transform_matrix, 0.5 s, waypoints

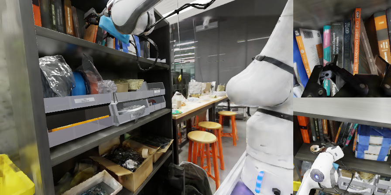R 598 336 606, 95 24 -20, -19 94 27, 88. Camera -37 542 325, 77 -64 -10, -64 -77 -5
matrix: -0.255 -0.186 0.949 0.598 0.221 0.944 0.244 0.336 -0.941 0.272 -0.200 0.606; gripper: 0.088

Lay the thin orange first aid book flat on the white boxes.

matrix: -0.247 -0.192 0.950 0.614 0.214 0.945 0.246 0.341 -0.945 0.264 -0.193 0.607; gripper: 0.084
